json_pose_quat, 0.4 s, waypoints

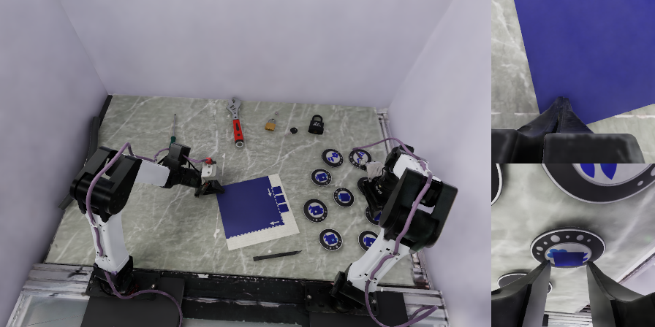R 270 -452 28, 1 -1 -100, 32 -95 1, 38. L 319 61 20, 2 -92 -40, -100 -2 0, 0. Camera -133 -42 920, 53 3 -85, 6 -100 1
{"right": {"position": [0.270, -0.452, 0.028], "rotation": [0.006, 0.986, 0.164, 0.005], "gripper": 0.038}, "left": {"position": [0.319, 0.061, 0.020], "rotation": [0.383, 0.596, -0.586, 0.394], "gripper": 0.000}}

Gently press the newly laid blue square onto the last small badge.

{"right": {"position": [0.279, -0.456, 0.060], "rotation": [0.037, 0.985, 0.163, 0.052], "gripper": 0.037}, "left": {"position": [0.313, 0.074, -0.001], "rotation": [0.372, 0.634, -0.576, 0.358]}}
